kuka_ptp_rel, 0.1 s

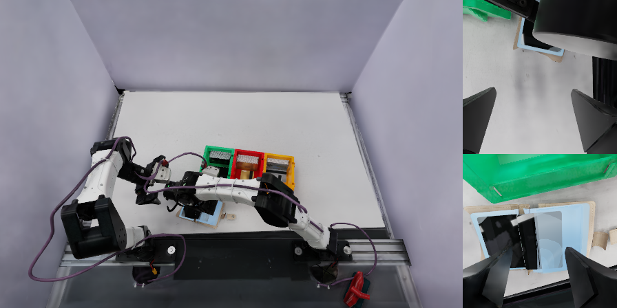R joints 73 134 113 -71 24 94, 159 116 45, 38 -14 -91, -34 -94 0, 62. L joints 12 76 56 -82 42 109, 183 254 137, -3 -68 -74, -100 4 0, 90. Camera -169 17 957, 52 -1 -86, 0 -100 1

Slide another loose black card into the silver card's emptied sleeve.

R: GRIP(61.8)
L: GRIP(89.2)
